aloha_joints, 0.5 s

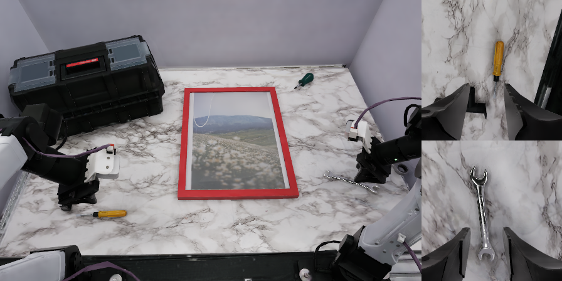R joints -38 99 60 -59 -34 -103, 253 -417 52, 25 50 -83, 89 -45 -1, 40. L joints 3 65 50 -71 32 88, 181 265 129, 9 -51 -86, -99 -9 -5, 44. Camera -115 0 707, 60 -1 -80, -3 -100 -1
[0.058, 1.140, 0.877, -1.237, 0.551, 1.540, 0.51, -0.660, 1.734, 1.047, -1.022, -0.585, -1.802, 0.47]

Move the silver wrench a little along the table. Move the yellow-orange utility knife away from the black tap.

[-0.006, 1.235, 0.636, -0.961, 0.488, 1.568, 0.51, -0.665, 1.751, 1.018, -1.025, -0.585, -1.875, 0.45]
